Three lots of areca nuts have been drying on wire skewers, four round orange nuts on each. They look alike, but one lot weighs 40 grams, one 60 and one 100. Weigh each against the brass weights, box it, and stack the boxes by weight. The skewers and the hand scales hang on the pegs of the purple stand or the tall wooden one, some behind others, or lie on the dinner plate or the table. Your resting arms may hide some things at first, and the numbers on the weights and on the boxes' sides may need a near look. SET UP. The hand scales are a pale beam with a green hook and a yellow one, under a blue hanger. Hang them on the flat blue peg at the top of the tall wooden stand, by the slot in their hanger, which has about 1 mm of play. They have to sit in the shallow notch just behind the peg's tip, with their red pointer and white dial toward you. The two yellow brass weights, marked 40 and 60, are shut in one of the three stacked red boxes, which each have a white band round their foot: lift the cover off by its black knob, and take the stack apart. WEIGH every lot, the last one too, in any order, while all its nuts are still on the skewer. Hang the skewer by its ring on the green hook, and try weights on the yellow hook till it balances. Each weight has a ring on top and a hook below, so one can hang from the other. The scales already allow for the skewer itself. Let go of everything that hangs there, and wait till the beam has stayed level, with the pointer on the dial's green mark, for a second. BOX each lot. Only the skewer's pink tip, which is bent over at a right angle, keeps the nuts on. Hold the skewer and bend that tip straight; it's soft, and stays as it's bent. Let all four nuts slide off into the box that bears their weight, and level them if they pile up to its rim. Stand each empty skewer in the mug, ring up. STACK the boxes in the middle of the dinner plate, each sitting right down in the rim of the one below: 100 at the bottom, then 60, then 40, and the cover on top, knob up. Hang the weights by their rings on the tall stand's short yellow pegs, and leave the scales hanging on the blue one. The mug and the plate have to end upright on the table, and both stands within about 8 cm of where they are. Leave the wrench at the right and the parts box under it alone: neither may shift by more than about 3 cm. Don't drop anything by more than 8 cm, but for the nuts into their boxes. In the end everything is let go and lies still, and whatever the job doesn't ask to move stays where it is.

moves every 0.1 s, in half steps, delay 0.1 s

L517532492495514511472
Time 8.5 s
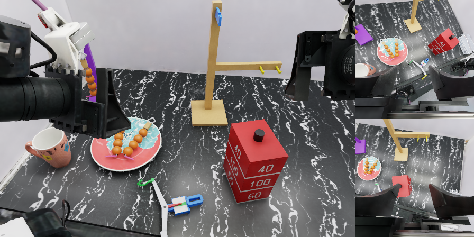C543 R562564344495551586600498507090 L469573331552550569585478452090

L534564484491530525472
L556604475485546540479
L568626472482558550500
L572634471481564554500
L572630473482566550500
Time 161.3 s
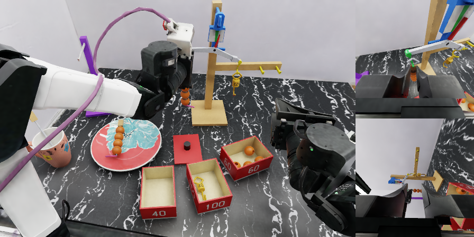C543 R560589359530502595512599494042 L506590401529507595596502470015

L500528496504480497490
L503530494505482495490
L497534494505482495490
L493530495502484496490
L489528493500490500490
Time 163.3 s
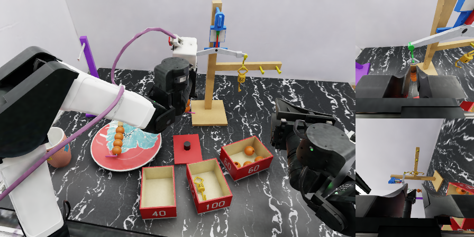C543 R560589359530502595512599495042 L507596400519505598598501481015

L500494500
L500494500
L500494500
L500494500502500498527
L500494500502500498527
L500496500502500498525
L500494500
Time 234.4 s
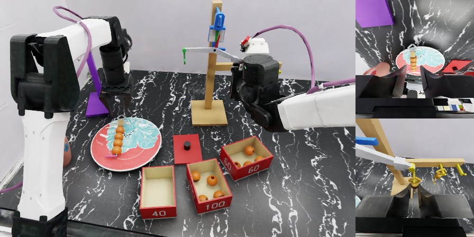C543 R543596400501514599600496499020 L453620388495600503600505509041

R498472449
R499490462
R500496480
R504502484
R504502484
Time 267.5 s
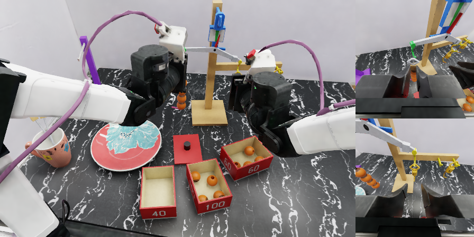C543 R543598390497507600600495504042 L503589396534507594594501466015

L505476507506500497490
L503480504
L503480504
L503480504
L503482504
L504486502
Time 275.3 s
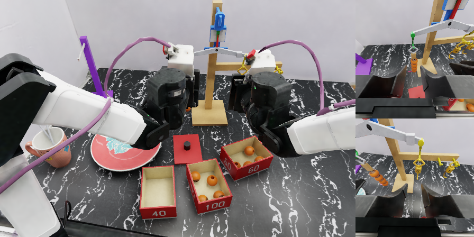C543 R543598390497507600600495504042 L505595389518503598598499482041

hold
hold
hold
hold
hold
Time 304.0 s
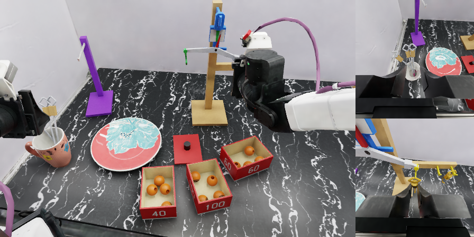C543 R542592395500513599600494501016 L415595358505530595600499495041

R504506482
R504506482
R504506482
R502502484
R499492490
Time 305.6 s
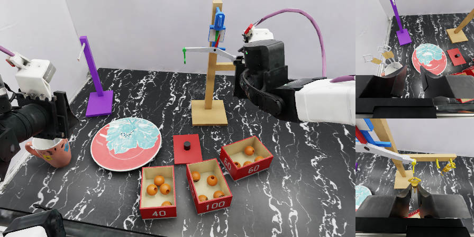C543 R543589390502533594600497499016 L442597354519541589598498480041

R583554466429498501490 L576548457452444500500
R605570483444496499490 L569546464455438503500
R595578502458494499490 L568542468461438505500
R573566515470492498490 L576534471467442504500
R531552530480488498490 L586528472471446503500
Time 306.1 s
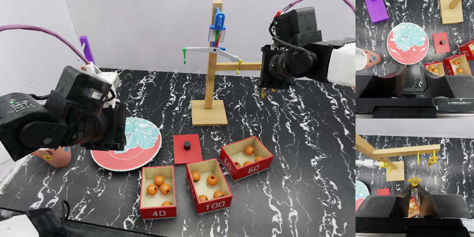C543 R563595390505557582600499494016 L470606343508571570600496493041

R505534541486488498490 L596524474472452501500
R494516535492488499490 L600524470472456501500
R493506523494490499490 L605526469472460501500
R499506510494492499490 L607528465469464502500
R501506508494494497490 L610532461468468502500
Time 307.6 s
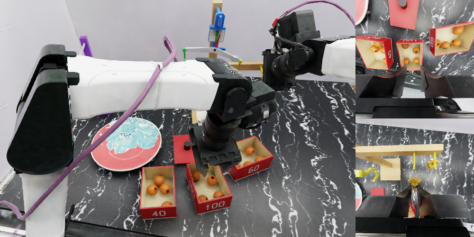C543 R563599394501562579600499500016 L520615331495594533597497524041

L484502500501496508500
L488504501501498506500
L492504503
L496502503
L498502504
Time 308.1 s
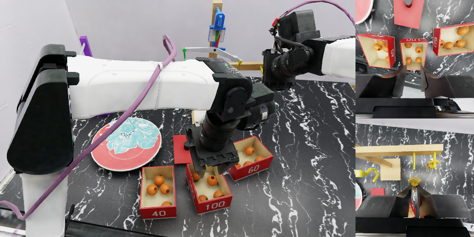C543 R563599394501562579600499500016 L519615330492594532597500525041

L497502506
L500502504
hold
hold
hold
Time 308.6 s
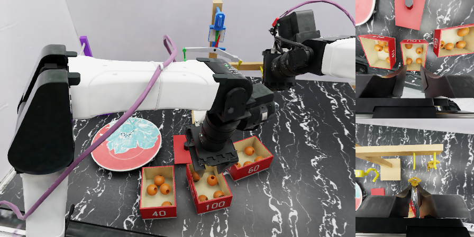C543 R563599394501562579600499500016 L518615331491594533597500525041

hold
R499498508
R500498514
R500498520
R501504522
R504510521500502500490
R505510521
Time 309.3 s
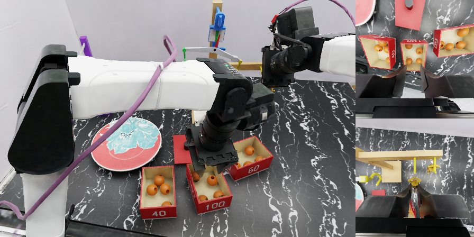C543 R562598397500560580600499500016 L518615331491594533597500525041

R504508515
R503502512
R503502506
R501502504
R501502504
R501502504
R501502504
R502502502
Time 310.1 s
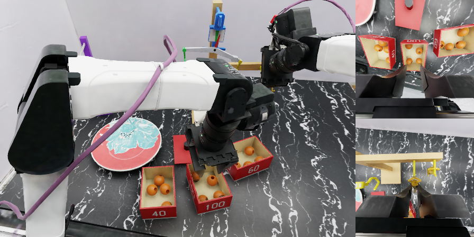C543 R562598398501561580600499500016 L518615331491594533597500525041

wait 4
R500500504
R501500510
R500502514
R500502514
R501506512502500500490
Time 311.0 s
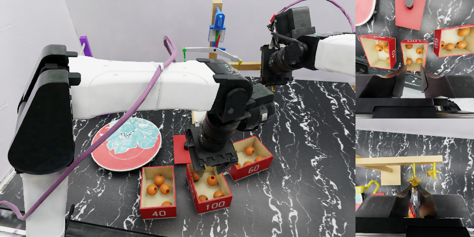C543 R563599401501560580600499499017 L518615331491594533597501525041

R501508510504500500490
R501508512508500499490
R503512512508500499490
R501516512516498498490
R496516516527498497490
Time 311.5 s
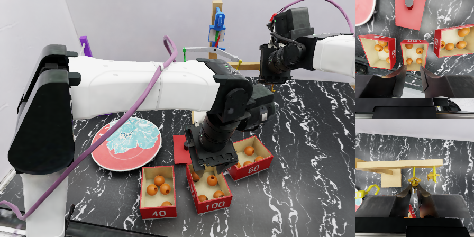C543 R562600403500557582600500500017 L518615331491594533597501525041

R498514518537500496490
R500498518543500497490
R500490514545500497490
R501490510543502495490
R501492508543502495490
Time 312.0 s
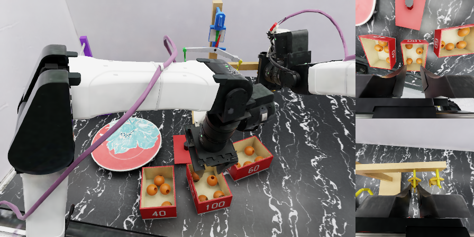C543 R562602408499536593600501501017 L518615331491594533597501525041

R501492506543504495490
R504492502533504496490
R502492500521504496490
R500496498511504495490
R499504494504502497490
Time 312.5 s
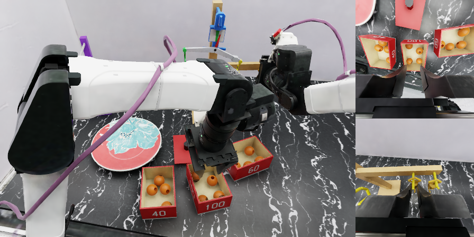C543 R563600410501521598600500499017 L518615331491594533597501525041

R499510492
R501510492
R501510492
R499508494
R497506496
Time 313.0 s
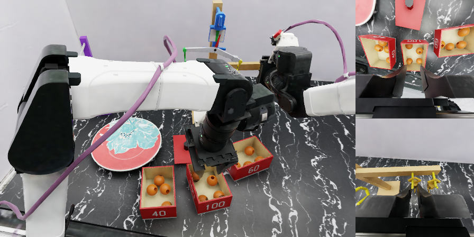C543 R564601409503519598600499498017 L518615331491594533597501525041

R495504495
R494504497
R496504498
hold
hold
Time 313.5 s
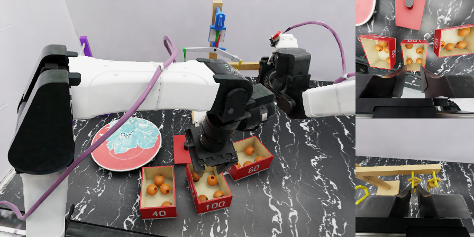C543 R563601409503519598600498498017 L518615331491594533597501525041

R498502498498498500527 L502506502500500500540
R498502498500498500527 L502514502502502500540
R497496471500498500525 L503522504502504500538
R499490443 L505526505502504500511
R512478417498500500500 L507524507502504498507
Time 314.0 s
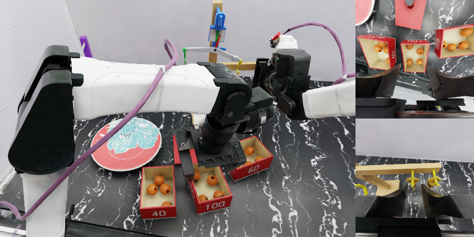C543 R564604406502522597600498498042 L518618330490594533597502524088

R524450406 L509522507
R550434403502502502500 L507514507
R569446396496502500500 L507506507
R580466391488500499500 L505500507
R590484388482500498500 L503498504
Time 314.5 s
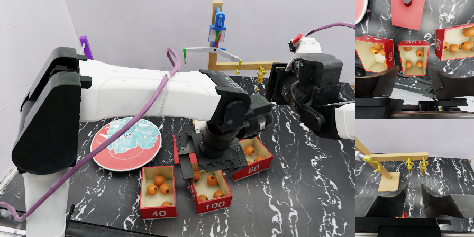C543 R571593387503519598600498497042 L519621331491594533597501524089

R585494385480498498500 L501498504
R579500385478494497500 L500500504
R573504382476492497500
R571506384474492499500
R553514400474492499500
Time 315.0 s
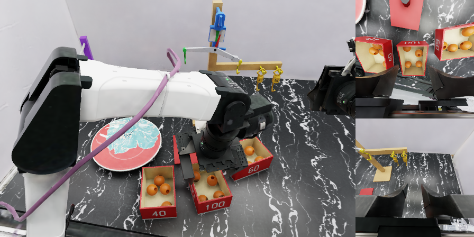C543 R591584364507523597600496494042 L519621331492594533597501523089

R536524418474490501500
R511534447475488503500
R500538470479488504500
R492528485485492504500
R493518491490494503500
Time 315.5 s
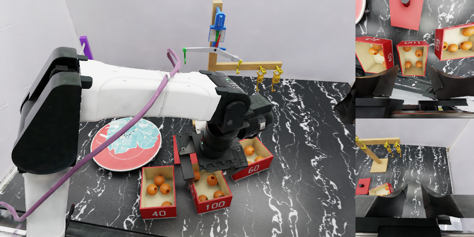C543 R595586356504531595600496497042 L519621331492594533597501523089

R497514494494496503500
R499510494494496501500
R499506496
R500506498
R500500500
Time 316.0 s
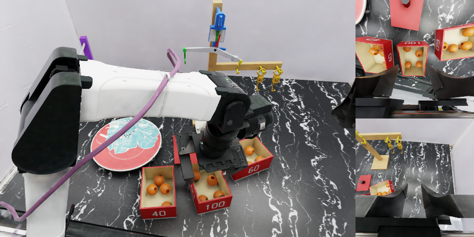C543 R594588355502534594600497499042 L519621331491594534597501523089

R502498502
R502496502
R504494502
R502494502
R502494502
R500494502
R500494502
R500494502 L500502504
R500494502 L497506506
R500494502 L497516506
R500494502 L500524504
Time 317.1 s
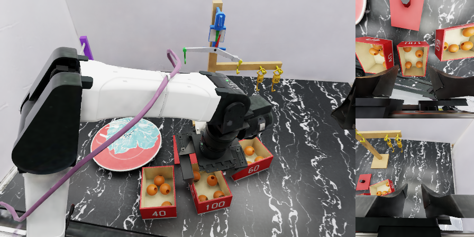C543 R594588355502534594600497499042 L518622331491594534597501523089

R502494502 L501530506
R500496502 L505530507
L507532507
L505534507
L505528507
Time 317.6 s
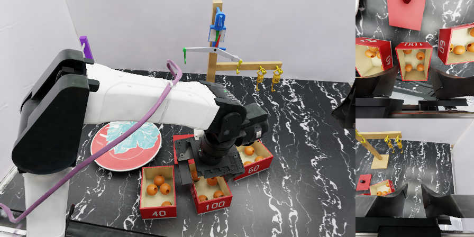C543 R594588355502534594600497499042 L518628330492594534597501522089

L505520507
L505512509
L503510506
L501512506
L499512506
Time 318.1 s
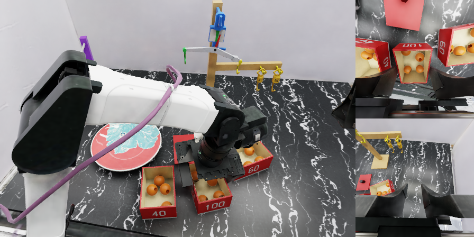C543 R594588355502534594600497499042 L519629331493594534597499522089

L499510506
L500508504
L500504502
hold
hold
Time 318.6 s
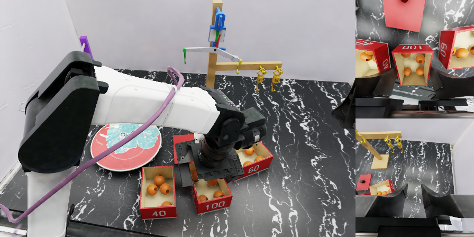C543 R594588355502534594600497499042 L518630331491594534597501523089

hold
L502498500500498498477
L502498500500498500477
L502498500500498498483
L500498500500498500485
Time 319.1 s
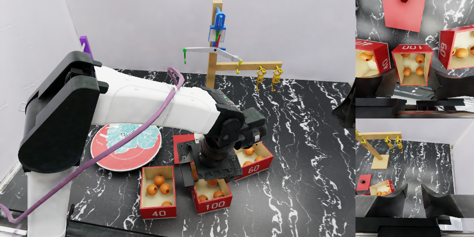C543 R594587355502534594600497499042 L518630331492594534597501523082

L500498500500498500485
L500498500500500500485
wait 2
L500488500
L502480500
L502456498
L504430499
L506412499
L504402497
L494400497
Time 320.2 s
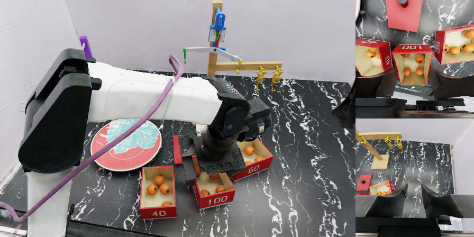C543 R594587355502534594600497499042 L520622332492594534597500522082

L484400500
L447412522500510500490
L414422542500518500490
L377430567500530500490
L358434575500540498490
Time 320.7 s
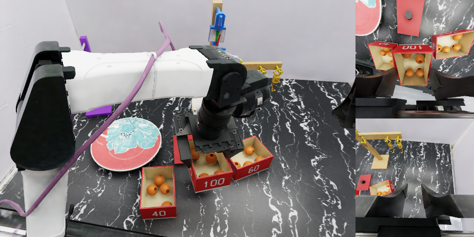C543 R594587355502534594600497499042 L508608341491593534598502520082

L358454575500548498490
L370474575500556496490
L386498575501558494490
L398514574501560492490
L408526575503558490490
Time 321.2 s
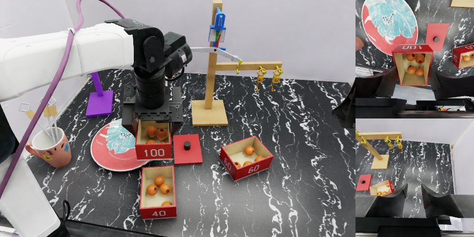C543 R594587355502534594600497499042 L477608356495595531600505500082

L414532576505558489490
L426534576508556487490
L434534575510554485490
L465538558512546485490
L491548541512538485490
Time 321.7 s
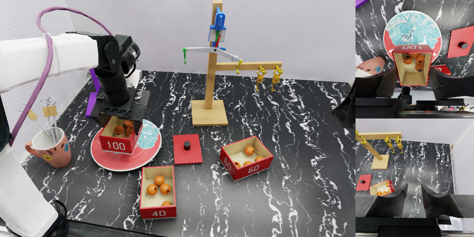C543 R594587355502534594600497499042 L458615366502596530598504482082

L517556526510528487490
L526558519510522487490
L530536520512516487490
L528514522512512487490
L528498522511510489490
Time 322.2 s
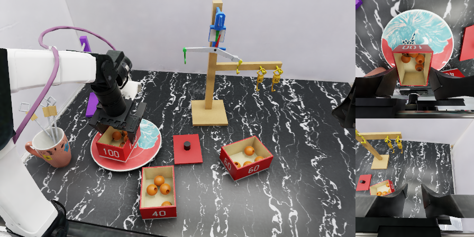C543 R594587355502534594600497499042 L457625367505596529596503474082

L526494519509508489490
L524494515507508489490
L525494513507508489490
L523494513507508491490
L517496508505506493490
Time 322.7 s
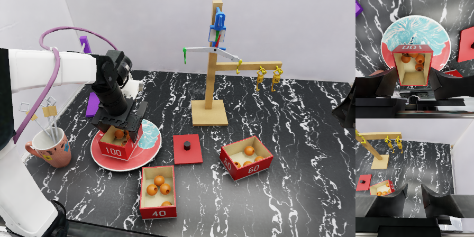C543 R594587355502534594600497499042 L458625369509594532596501472082

L508496503
L504498500
hold
hold
hold
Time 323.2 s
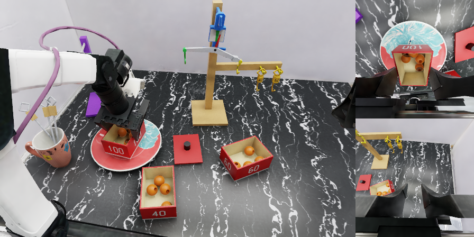C543 R594587355502534594600497499042 L459625370511594532595499470082

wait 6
L500504500
L500512502
L501516504
L503522508
L503518508
L503516508
L501514504
L501514504
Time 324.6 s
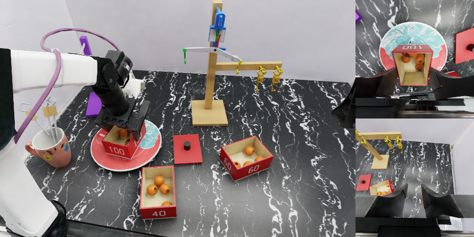C543 R594587355502534594600497499042 L460626370512594533595499470082

L502514502
L502514502
L500512502
L500506500
hold
